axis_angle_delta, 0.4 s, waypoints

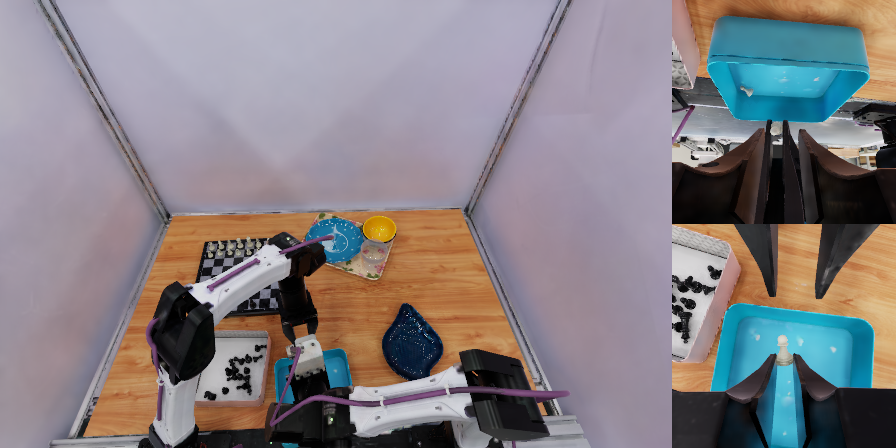R 128 31 115, 82 23 -53, 28 -96 1, 15. L 197 41 137, -31 -8 -95, 24 -97 0, 30. Camera -108 -16 886, 67 -4 -74, -4 -100 1

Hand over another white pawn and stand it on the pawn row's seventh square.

right position: 0.3 -0.1 0.3; rotation: 0.15 -0.64 -0.76 1.3; gripper: 0.9
left position: -1.4 0.2 0.6; rotation: 0.22 0.70 0.68 2.2; gripper: 3.0
